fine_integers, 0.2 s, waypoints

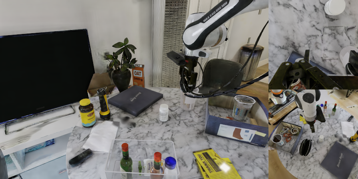R 629 -109 235, 3 3 -100, 80 -60 0, 75. Camera 280 603 606, 64 -62 -45, -71 -71 -3
62933,-10850,23494,-27895,-14022,-631,7479

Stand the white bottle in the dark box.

69307,-7614,23295,-28862,-12216,15,7430
